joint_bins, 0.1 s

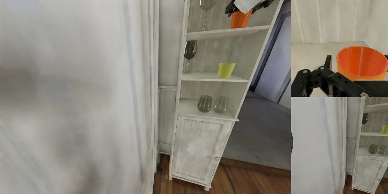R joints 19 -23 -4 -126 -94 141 -79, 615 57 571, 91 -39 -16, -40 -92 1, 88. Camera 21 557 382, 92 -2 -38, -3 -100 -3

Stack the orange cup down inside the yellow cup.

128 128 128 128 129 127 127 254
